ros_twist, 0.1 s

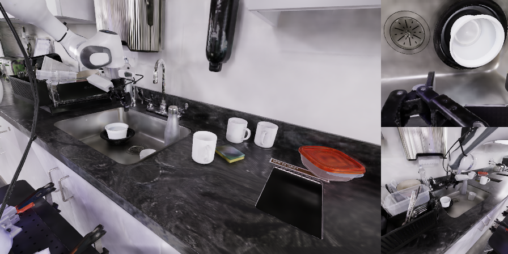R 596 288 200, 21 14 -97, 1 99 15, 89. Camera 31 -470 490, 79 48 -38, 55 -83 8

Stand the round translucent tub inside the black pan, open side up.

twist: {linear: {x: -0.002, y: -0.003, z: -0.004}, angular: {x: 0.00, y: 0.00, z: 0.00}}
gripper: {position: 0.089}
